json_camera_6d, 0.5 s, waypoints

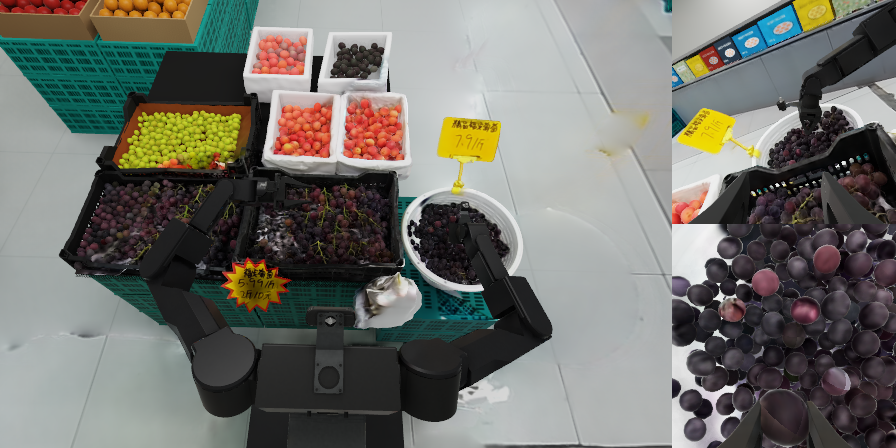R 422 38 1298, -3 7 100, 100 3 3, 23. L -79 -84 1027, 100 3 2, -3 99 -10, 39. Camera 1181, 2 -51 -86
{"right": {"position": [0.422, 0.038, 1.298], "rotation": [0.032, -0.997, 0.074, 0.999, 0.034, 0.031], "gripper": 0.023}, "left": {"position": [-0.079, -0.084, 1.027], "rotation": [0.018, -0.096, -0.995, -0.031, 0.995, -0.097], "gripper": 0.039}}

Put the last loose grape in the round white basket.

{"right": {"position": [0.424, 0.045, 1.304], "rotation": [0.037, -0.996, 0.085, 0.999, 0.039, 0.015], "gripper": 0.020}, "left": {"position": [-0.079, -0.084, 1.027], "rotation": [0.019, -0.095, -0.995, -0.030, 0.995, -0.096], "gripper": 0.040}}
